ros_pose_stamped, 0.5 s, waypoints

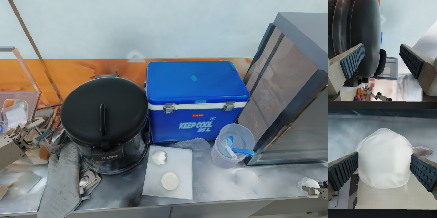R 313 -613 72, 53 0 -85, 3 -100 2, 70. L 490 564 410, 75 -66 -5, 7 1 100, 58. Camera 52 180 988, 66 -8 -75, -8 -100 4
right_pose: {position: {x: 0.3134, y: -0.6130, z: 0.0719}, orientation: {x: 0.962, y: 0.017, z: 0.273, w: 0.004}}
right_gripper: {position: 0.0697}
left_pose: {position: {x: 0.4903, y: 0.5638, z: 0.4096}, orientation: {x: 0.651, y: 0.315, z: 0.266, w: 0.637}}
left_gripper: {position: 0.0582}

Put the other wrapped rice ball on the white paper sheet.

right_pose: {position: {x: 0.3858, y: -0.4538, z: 0.0701}, orientation: {x: 0.923, y: 0.284, z: 0.260, w: -0.018}}
right_gripper: {position: 0.0644}
left_pose: {position: {x: 0.4905, y: 0.5638, z: 0.4098}, orientation: {x: 0.651, y: 0.314, z: 0.266, w: 0.637}}
left_gripper: {position: 0.0565}
